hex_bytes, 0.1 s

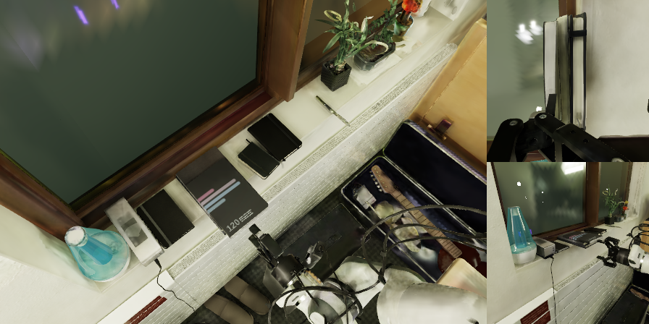R 17 957 281, -66 -1 75, 0 100 1, 88. Camera 944, 0 89 46, 100 0 0

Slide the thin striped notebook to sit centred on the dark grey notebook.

8077F1853800800800010
